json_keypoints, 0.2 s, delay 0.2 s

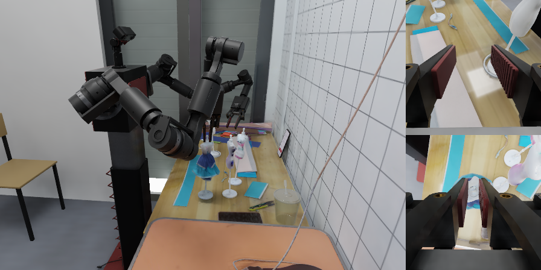R 368 -268 282, -6 33 -94, 99 17 -1, 13. L 468 253 164, -29 -77 -57, -94 35 0, 43. Camera 448 -1217 640, -9 93 -34, 99 10 0
{"right": {"points": [376.0, -307.3, 395.3, 352.2, -270.8, 282.3, 384.7, -265.3, 282.0]}, "left": {"points": [502.8, 345.4, 233.2, 438.7, 264.6, 164.2, 498.0, 242.2, 164.5]}}

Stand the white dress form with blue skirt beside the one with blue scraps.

{"right": {"points": [375.8, -305.7, 379.3, 358.5, -267.4, 266.5, 378.2, -264.1, 266.3]}, "left": {"points": [502.9, 345.3, 233.1, 438.2, 264.7, 164.0, 498.7, 241.9, 164.3]}}
